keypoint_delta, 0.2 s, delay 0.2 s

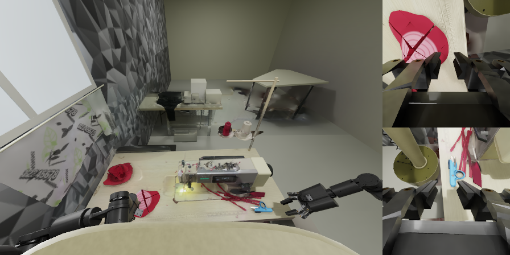R 499 748 281, -57 82 3, 5 0 100, 39. L -302 774 264, -18 97 18, -23 14 -96, 25. Base. Camera 844, 0 61 80, 100 0 0

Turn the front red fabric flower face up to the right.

R500500500500500504500500495 L502507499499500494502500503 B500500500
